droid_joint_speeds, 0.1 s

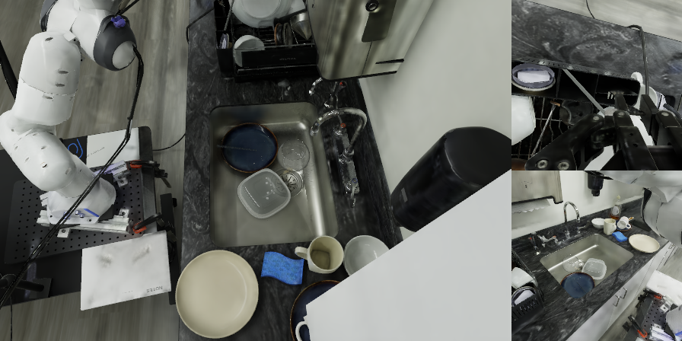R joints 33 41 16 -41 4 84 39, 518 522 344, -14 22 -97, -7 97 23, 19. Camera 464 -521 974, 8 44 -89, 98 -20 -1

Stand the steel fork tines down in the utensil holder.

[-0.01, -0.03, 0.02, -0.06, -0.01, 0.03, 0.00, 1.00]
